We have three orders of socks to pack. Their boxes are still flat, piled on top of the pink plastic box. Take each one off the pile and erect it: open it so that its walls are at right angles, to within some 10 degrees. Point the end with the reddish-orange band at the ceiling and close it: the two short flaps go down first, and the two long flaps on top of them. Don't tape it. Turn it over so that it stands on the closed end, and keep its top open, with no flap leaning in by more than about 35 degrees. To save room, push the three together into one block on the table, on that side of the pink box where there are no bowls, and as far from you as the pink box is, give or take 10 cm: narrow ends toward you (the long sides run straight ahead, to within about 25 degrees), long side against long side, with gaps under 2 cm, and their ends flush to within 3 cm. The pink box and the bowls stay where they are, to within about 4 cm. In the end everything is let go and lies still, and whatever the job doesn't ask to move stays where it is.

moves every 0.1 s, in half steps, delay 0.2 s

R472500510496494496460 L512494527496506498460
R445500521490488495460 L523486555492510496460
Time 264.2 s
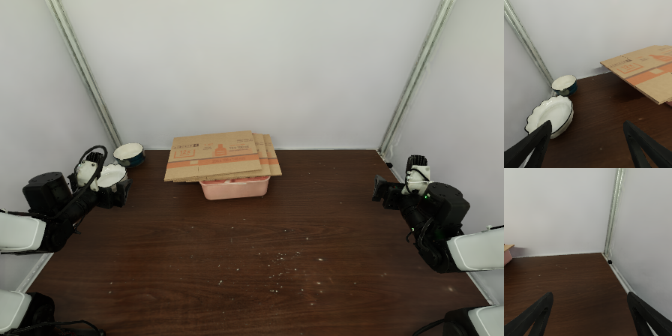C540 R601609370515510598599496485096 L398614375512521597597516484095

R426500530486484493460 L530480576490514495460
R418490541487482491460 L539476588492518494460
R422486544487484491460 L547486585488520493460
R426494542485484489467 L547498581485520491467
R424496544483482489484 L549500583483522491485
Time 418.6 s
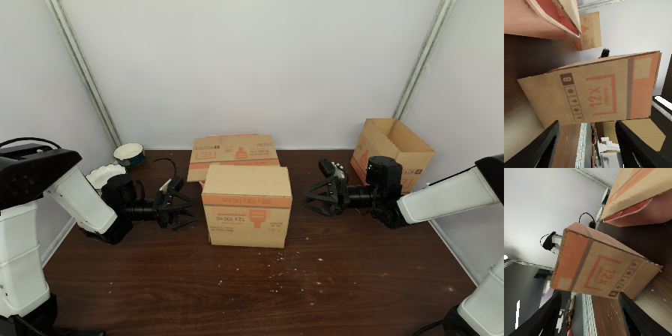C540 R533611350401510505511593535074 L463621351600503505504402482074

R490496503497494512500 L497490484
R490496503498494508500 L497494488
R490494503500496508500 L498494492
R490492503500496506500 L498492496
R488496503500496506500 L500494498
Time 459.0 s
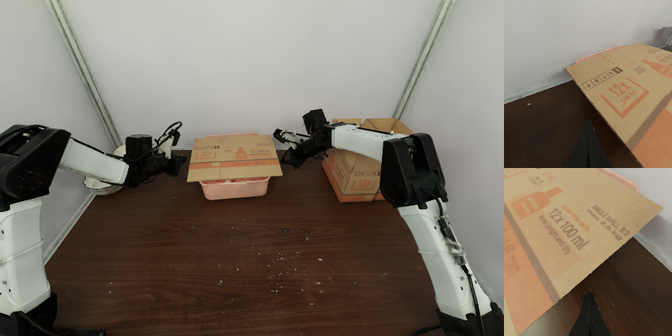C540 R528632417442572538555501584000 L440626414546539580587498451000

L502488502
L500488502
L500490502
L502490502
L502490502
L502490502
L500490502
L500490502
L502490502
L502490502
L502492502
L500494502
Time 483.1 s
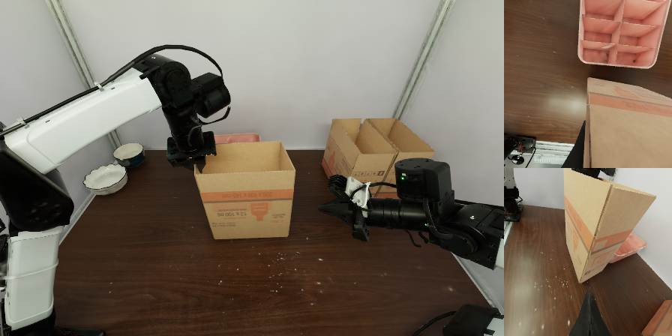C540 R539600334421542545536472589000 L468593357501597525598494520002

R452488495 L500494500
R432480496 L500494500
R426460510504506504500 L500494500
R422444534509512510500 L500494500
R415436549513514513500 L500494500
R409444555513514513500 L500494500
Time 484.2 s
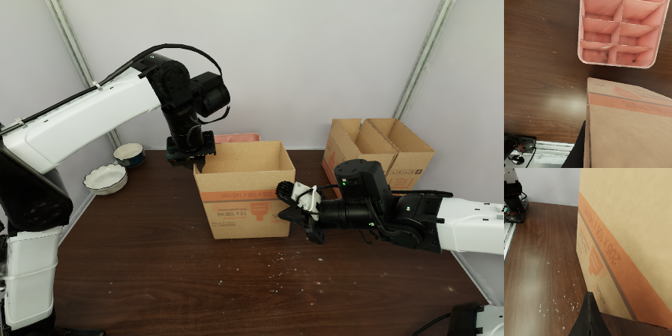C540 R517605333422549538529475592000 L468592357502597525598494518002

R491446523511508513500 L504504502496528502499
R491452519509506512500 L504510506496520502499
R520466497507504510500 L504516506494512502499
R549484473504502504500 L504520504494508504499
R560496463 L506522504494504504499
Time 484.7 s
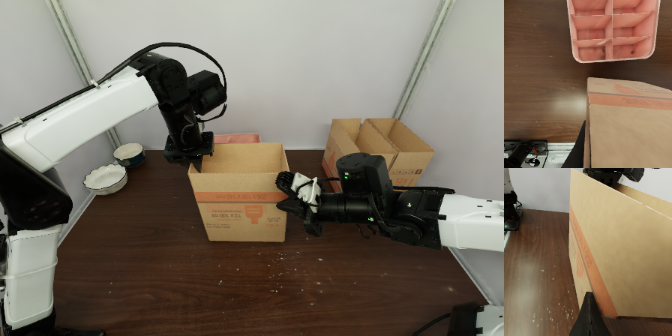C540 R515599335421544543533473590000 L468592357504597522600495504002

R571518478484500495500 L508524504494502504499
R572542504465498486500 L506526504494502504499
R577556524451496481500 L506528504494502504499
R573540516445490485500 L506530504492502506499
R564520506445482491500 L506532504492502506499
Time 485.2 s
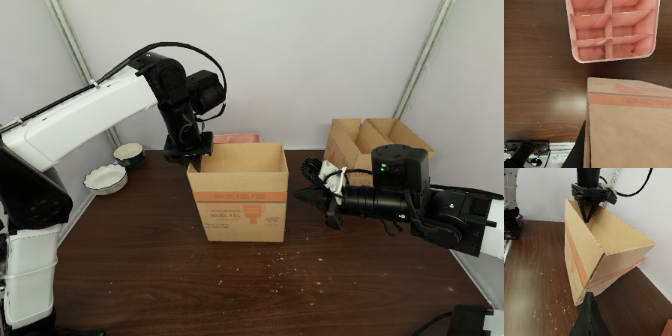C540 R526591336420538547539473588000 L467592358505598522600495503002

R562518496446478493500 L504534502492502508499
R542526500456470493500 L506534504492502506499
R522530499465464492500 L506534504492502506499
R506528496474460495500 L504536506492502506499
R499526484480466497500 L506534504492502508499
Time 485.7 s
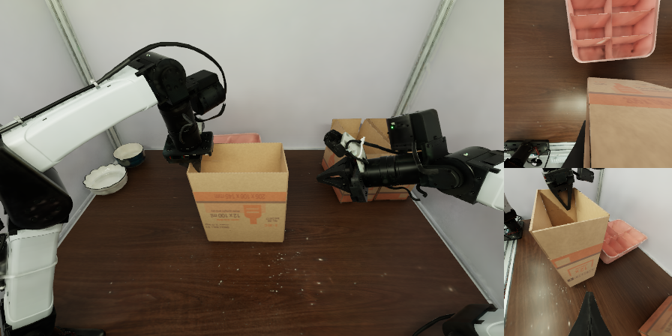C540 R539589347422550538540492591000 L467592358505598521600495503002

R501518482484470499500 L506536504492502508499
R503512484488476501500 L504534502492502508499
R503510490488478501500 L502520504496500504499
R504512492488480501500 L500506500
R503514490486480501500
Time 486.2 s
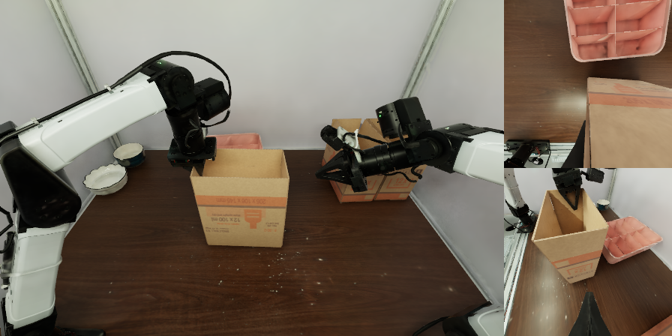C540 R539589351419554525527496596000 L468597358502598518600498503002

R503514490486480503500
R503512490486480503500
R503514486486482503500
R503512480486486503500 L498496500
R503512474486488503500 L498496500
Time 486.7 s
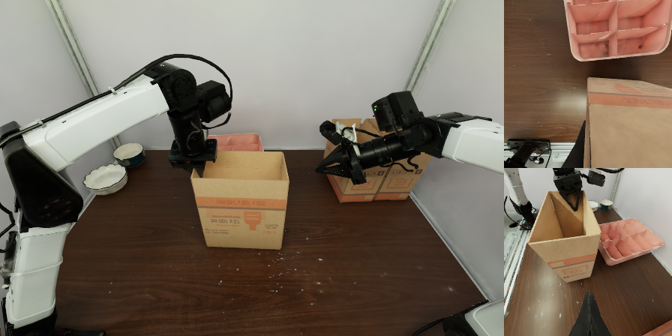C540 R539589355418554520521495598000 L468598358501598518600499502002

R502512472486490503500 L498496500
R503512474486490505500
R503510476486492505500 L498496498
R503510478486492505500 L498496498
R501510482488496503500
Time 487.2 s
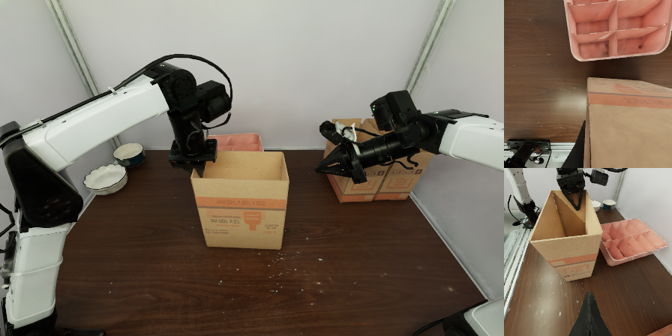C540 R539589354418554517518496598000 L468598358501598518600499502002

R499510488492496500500
R500506494
R500504498
hold
hold
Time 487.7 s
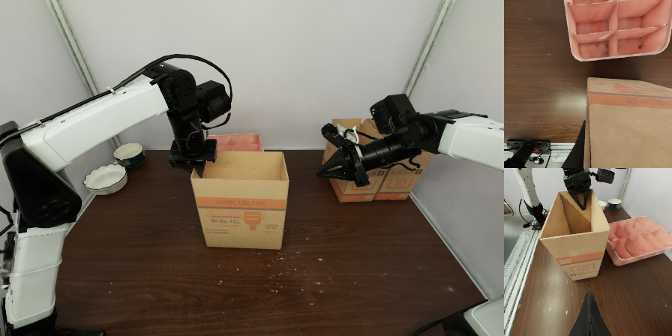C540 R540590351417554512515502599000 L468598358501598518600498502002

hold
hold
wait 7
L500500502500500500540
L500500502500500500540
L500500502500500500535
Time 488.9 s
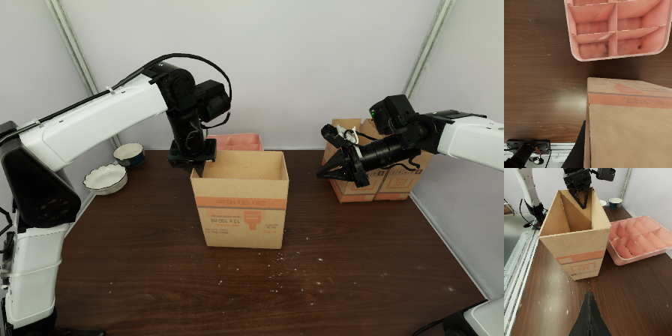C540 R540591351417554511515502599000 L468597358501598518600498502006

L502500502500500500506
hold
hold
hold
hold
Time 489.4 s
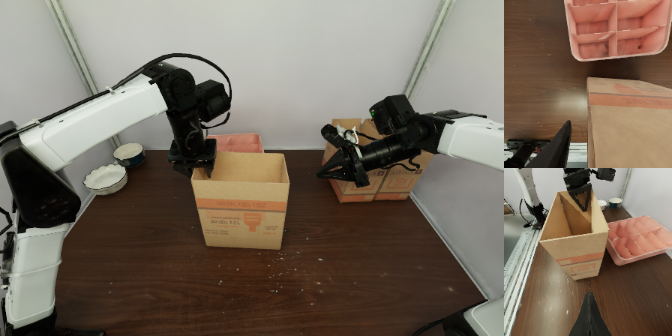C540 R540591351417554511515502599000 L468597358501598518600498502044

L502462502514500497516
L500426502528502496516
L498412502536502496510
L496408496538502498500
L496418494536500500500
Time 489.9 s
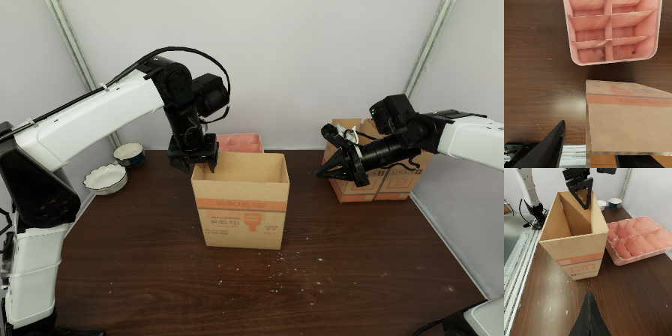C540 R540591351417554512515502599000 L468592360504597524600496502060

L498430500534498500500
L498426504540498504500
L498416506546498503500
L472424508538508504500
L442440509526518503500
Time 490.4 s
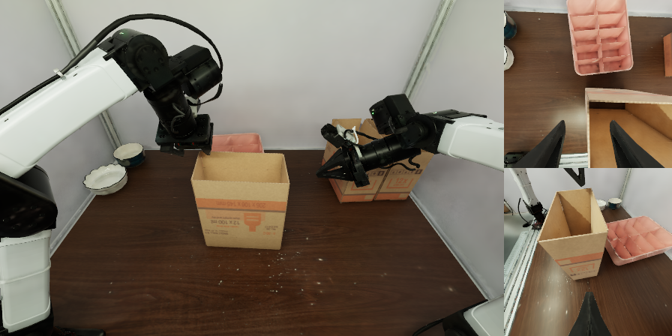C540 R540591352417554512515501599000 L468578358505590543600495499060

L425464512512524505500
L440488509510536505460
L476508505510548503460
L504524498508558502460
L516520497512564497479
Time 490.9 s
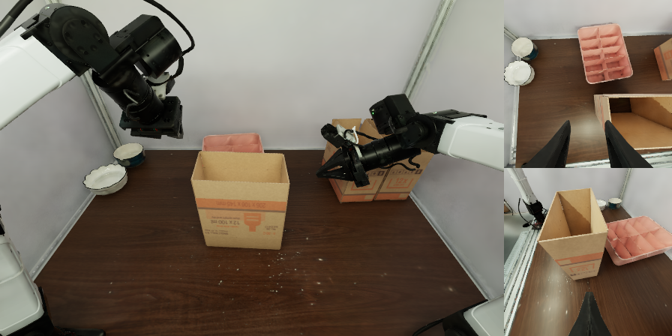C540 R540591352417554512515501599000 L454568358508584554600497491034

L516512503514564495486
L514512501516564493500
L516508499516564493500
L518512497516566493500
L516512497516566493500
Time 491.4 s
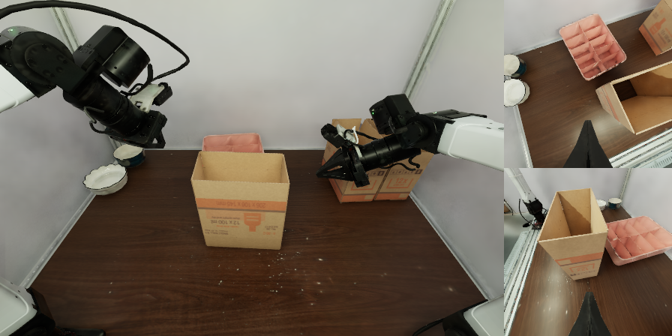C540 R540591352417554512515501599000 L451572355524583551592498460000

L516514495516568493500
L520520499515568489500
L528524500515570483500
L532530500515570477500
L536530500515570475500
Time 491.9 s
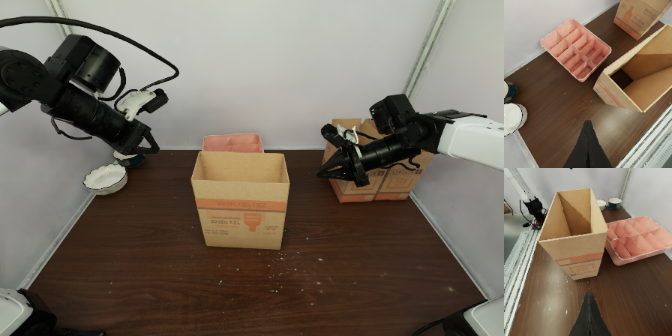C540 R540591352417554512515501599000 L447574353541579545575498434000

L536526498515572473500
L536522498516572471500
L536524496516572469500
L534534496512572469500
L534538494510568471500
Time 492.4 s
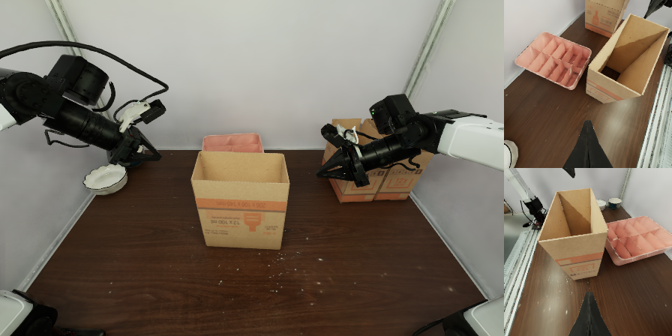C540 R540591352417554512515501599000 L448579354562571531549496413000

L530536494509562473500
L525532487507556476500
L521530485505552478500
L519528481501548478500
L519522483501546478500
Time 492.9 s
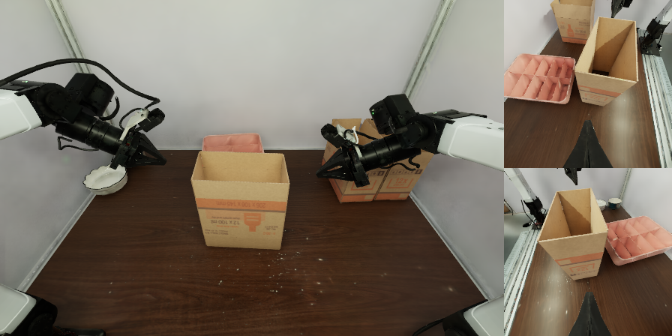C540 R540591352417554512515501599000 L450584355577563514519498402000

L515512485501538478500
L515502487501528482500
L513498487499518484500
L513496487497512486500
L512496491495508486500
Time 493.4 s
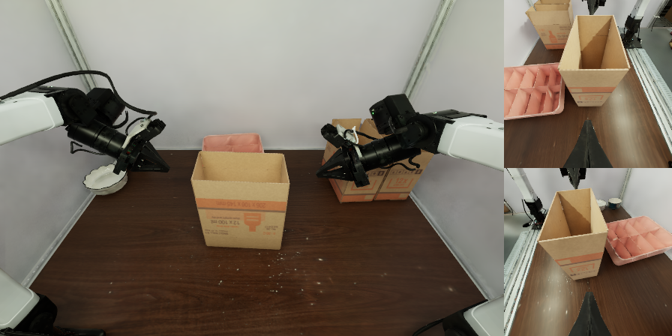C540 R540591352417554512515501599000 L450589354581558500500500400000

L512498493493508488500
L512498493493506488500
L512500495493506490500
L508500498494504492500
L504500498496502496500
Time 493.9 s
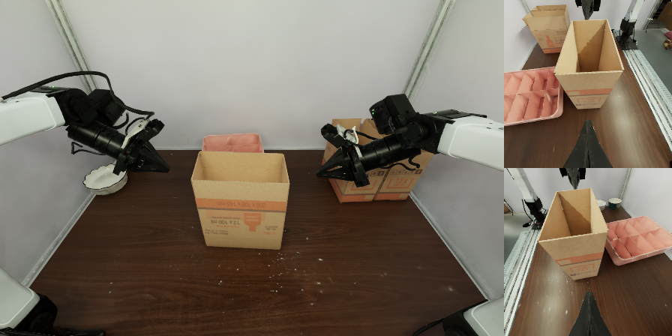C540 R540591352417554512515501599000 L451588353583556497496500400000

hold
hold
hold
hold
hold
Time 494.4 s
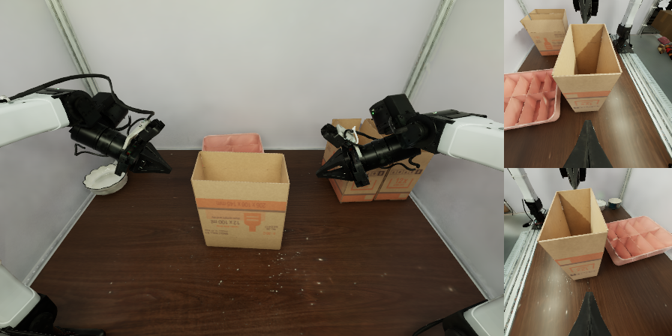C540 R540591352417554512515501599000 L452588353585553494495498400000

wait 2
R474492493500500498500 L518496501500504504500
R449486489500498494500 L536492500500508506500
R427478486500498492500 L552490501501512510500
R417474487499498490500 L564498498499514514500
R420486499496504492500 L568508496495510514500
R424500508494506494500 L570512498495502512500
R433514512494508494500 L564520496495498510500
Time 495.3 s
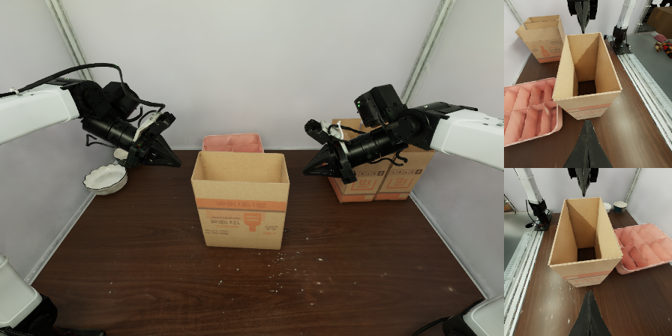C540 R529586348418556510511499599000 L460584353584554490487502401000

R439518513496508496500 L560522505496494508500
R449524513498508498500 L553530513500494506500
R455524513500508500500 L545540515500492506500
R465522514500506500500 L535542516500494506500
R473528512 L527548513500494506500
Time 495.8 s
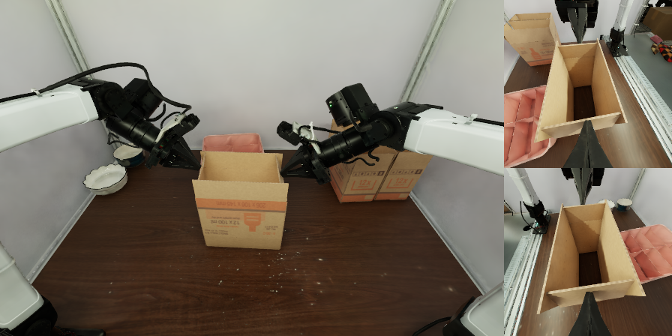C540 R517588348419559509512501599000 L471584351582556486484498401000

R480534509 L521546511500494506500
R482534505 L519546509500494506500
R484538501 L516542507500496506500
R488544499 L514540507502496506500
R492552498494502496500 L512542505500496506500
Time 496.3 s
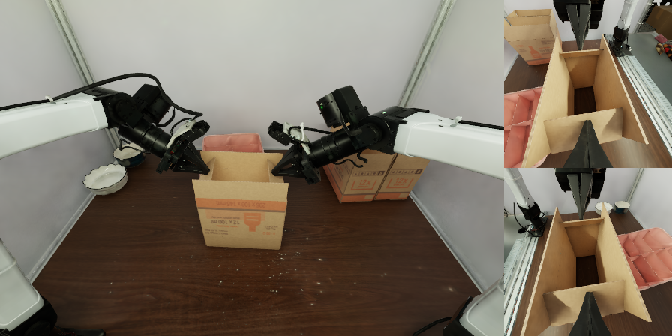C540 R513588350419557511513499599000 L475588352582556487486498401000

R494552498494502496500 L512546505500496506500
R494546496494502496500 L510538503500498506500
R496538496496502496500 L508530506500498506500
R496534494496502496500 L506526504500498506500
R498532494494502496500 L506526504500498506500
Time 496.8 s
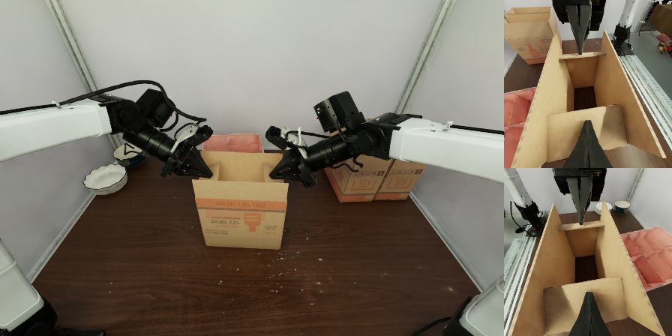C540 R512591351419557512513499599000 L476591352582556487486498401000

R498532494494502494500 L506524504502498506500
R498532494494502494500 L506524504502498506500
R498530494494500496500 L504524504
R500524496 L502520502
R500512500 L500512502
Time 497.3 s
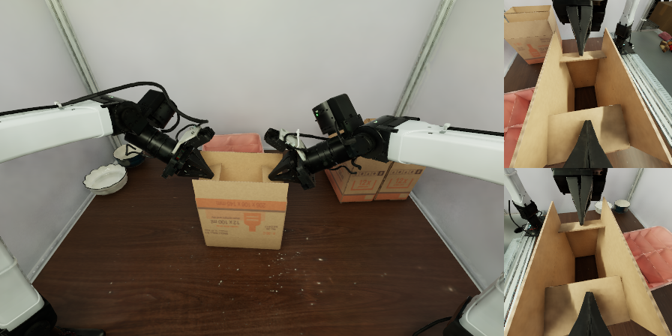C540 R511594350419558511514500599000 L477593352581557488486499401000

L500504502
hold
hold
hold
hold
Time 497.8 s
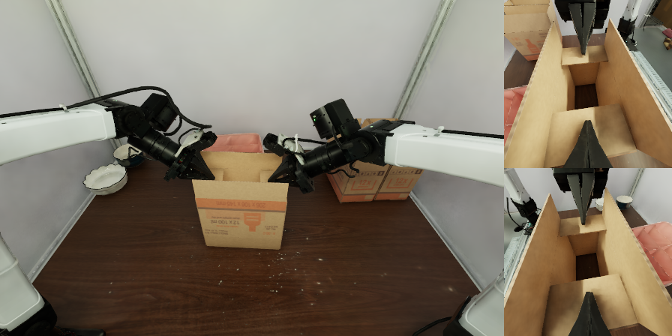C540 R511595350420558511514501599000 L477595353580558489487498401000

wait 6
R504456500502500498500 L498454498496498500500
R506414500504500498500 L496412498492498502500
R496378496508500496500 L504376502486494505500
R490358493514500493500 L510366501480492507500
R480402463511500489500 L519418515473490512500
R470458434507498486500 L526468531467490514500
R469500418503500482500 L529506544467488516500
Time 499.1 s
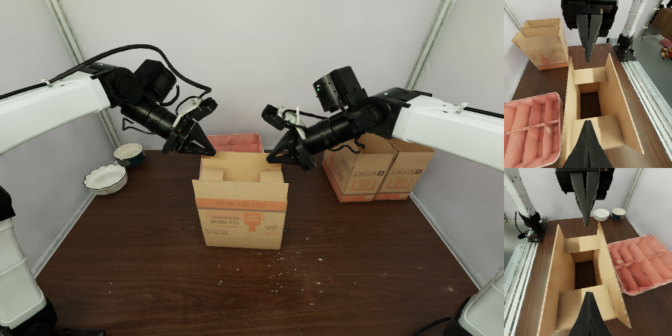C540 R509577351419557514514496599000 L480575356582557491489500401000

R469504418505502486500 L531522554471482510500
R472500423509506489500 L533518556476478501500
R472498423512508491500 L535512558482474495500
R481490447512510495500 L531496550492478492500
R478504467516510497500 L539512546494480494500
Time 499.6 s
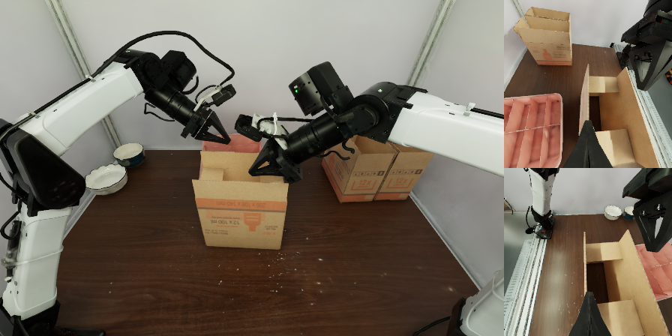C540 R499578336424564510508494600000 L487576367580558487497483402000

R475524485518510499500 L542530540492484498500
R477526489518508499500 L540534534492486500500
R482518509516506503500 L527538513490492507500
R492504535512506507500 L512528491493498510500
R499498554510506507500 L499506474497502510500
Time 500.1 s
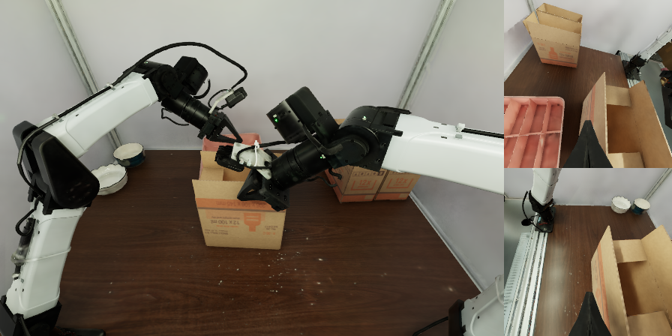C540 R494586327429569513507489599000 L494581372582557490506475403000

R501500560508506506500 L494498462497506510500
R501498556508502504500 L491496454497508512500
R497490548508498506500 L489494453499508512500
R495482546509496510500 L487496451501510512500
R493478546509496512500 L487498451503510512500
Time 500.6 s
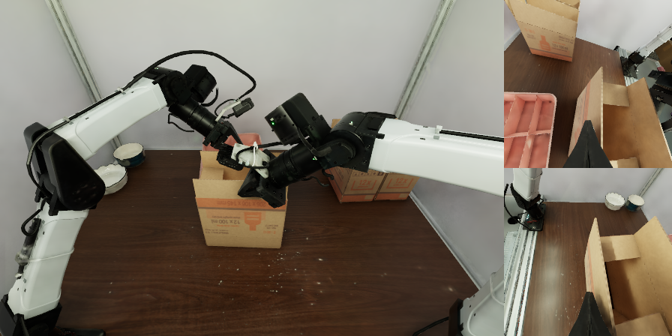C540 R495590335430570516511488599000 L496586368578560485505469405000

R493482544511496511500 L485506453502508508500
R490486541511496511500 L483504455506504504500
R492484533511496509500 L484492467508502500500
R491486525511496509500 L493480484516502495500
R493490518510498507500 L498476500518500491500
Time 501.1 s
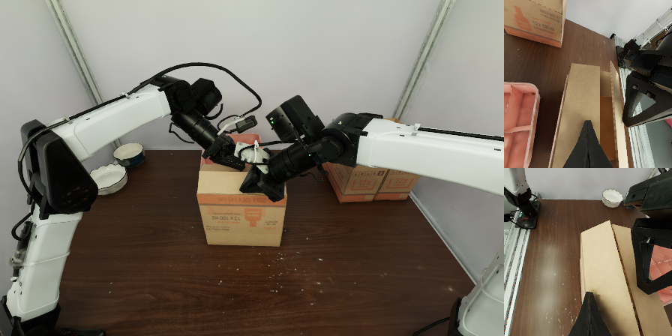C540 R495594342430569516511489599000 L495593359572565477504462407000

R493490514508498508500 L496488500516500493500
R495494512508498508500 L496490498514500495500
R499500510506498506500 L498486500514500495500
R500504508506498504500 L496488500512500495500
R500504506504498504500 L496494498512500497500
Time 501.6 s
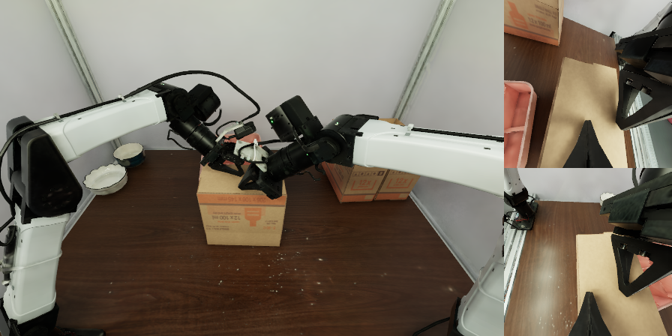C540 R494594344428567517511487599000 L495595357573565478503465407000

R500504506 L494494498510500497500
R500504504 L494494498508500500500
R502504504 L494494498506500502500
R502504502 L494494498
R502504502 L494494498
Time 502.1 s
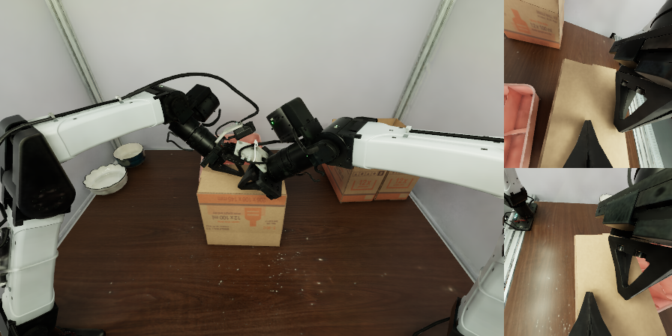C540 R494595345427566518511486598000 L495595357574564479502467406000

R502504502 L494494498
R504504502 L494494498
R504504500 L494494498
R506504500 L494494498
R506504500 L496494498
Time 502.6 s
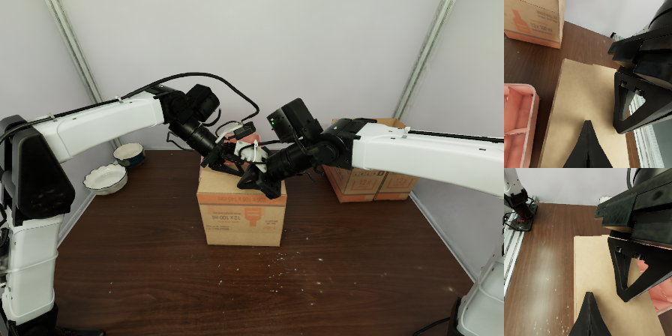C540 R493595345426565518510485598000 L495595357574564480502468405000

R506504498 L498494498
R506504498 L498494498
R506504498 L498494498
R506504498 L500494498
R506504498 L500494498
